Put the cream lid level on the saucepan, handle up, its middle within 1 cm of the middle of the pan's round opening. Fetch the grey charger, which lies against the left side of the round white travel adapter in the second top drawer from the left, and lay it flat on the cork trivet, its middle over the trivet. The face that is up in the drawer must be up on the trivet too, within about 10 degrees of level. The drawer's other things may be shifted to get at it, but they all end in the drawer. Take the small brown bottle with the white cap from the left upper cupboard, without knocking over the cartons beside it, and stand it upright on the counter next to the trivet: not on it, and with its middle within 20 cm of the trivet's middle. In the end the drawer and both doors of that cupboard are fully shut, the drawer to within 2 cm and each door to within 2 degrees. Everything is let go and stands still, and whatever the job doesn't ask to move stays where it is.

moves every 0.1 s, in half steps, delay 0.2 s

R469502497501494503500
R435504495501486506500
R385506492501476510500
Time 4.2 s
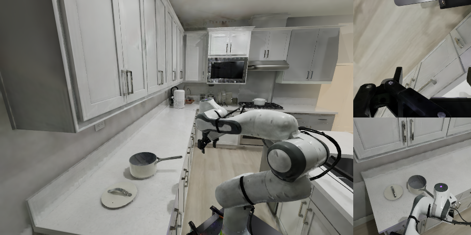C516 R550624487514598516415520451087e597565369

R349510489499470513500
R331512487498466515500
R325510490498464515500
R324506492498464515500
R323502493498464515500
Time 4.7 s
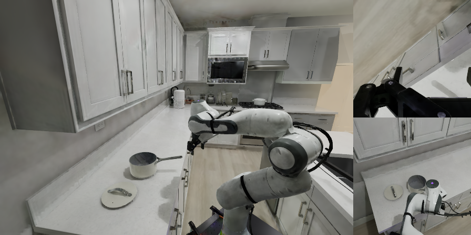C516 R529626485504598519423515438087e598562375

R322502495498464515500
R322502495498462515500
R321502497498462515500
R319502496498462515500
R317502495498462515500
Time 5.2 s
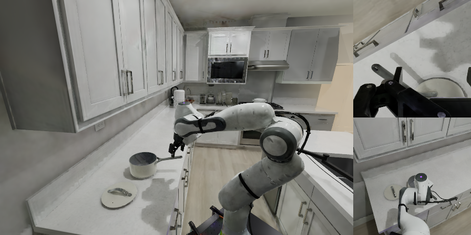C516 R497628482490598519437509422087e592556388

R316504496498462515500
R316504496498462515500
R316504496498462515500
R331504496497466512500
R346502498497468512500
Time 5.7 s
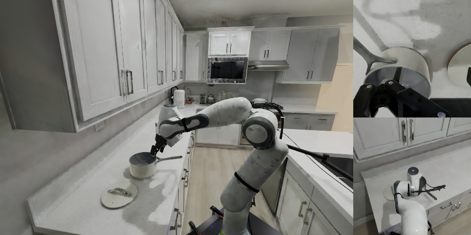C516 R465630479476596515457504410087e580551402

R377500501496476510500
R404496504497480508500
R439494504499488506500
R462490505500492504500
R477488502500494504500
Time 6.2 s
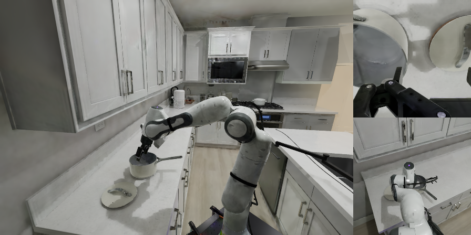C516 R443632478469595510471501404087e566550412

R484488499
R487490499
R488490500
R490492501
R493496500
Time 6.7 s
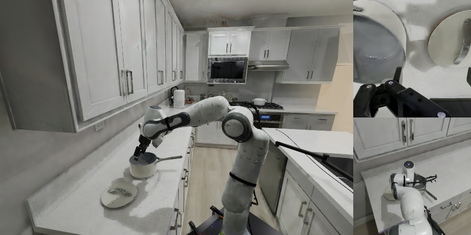C516 R440631478468594509473500404087e564550413

R496500500
hold
hold
hold
hold
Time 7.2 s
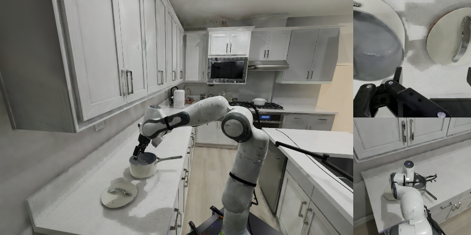C516 R439630478467594509474500403087e563550414

hold
R486516484500500500471
R471534470500500500471
R448564444500500500474
R432588424501500498485
R423604412499500497495
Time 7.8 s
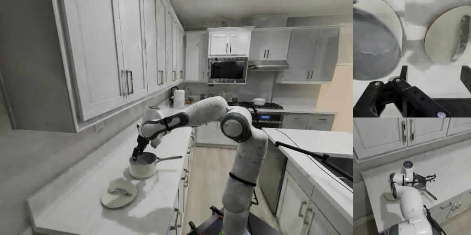C516 R436632476466594508476500403068e561551415

R421610411
R428610422
R434608433503502499500
R449602457
R461598476
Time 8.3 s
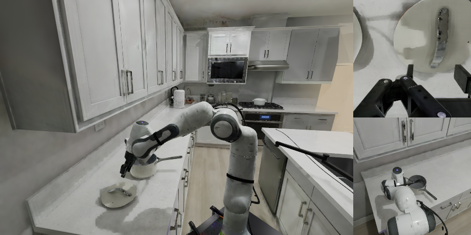C516 R421651459466594506478499402058e550553419

R474590493
R480584502
R486566503
R489552503
R493528503
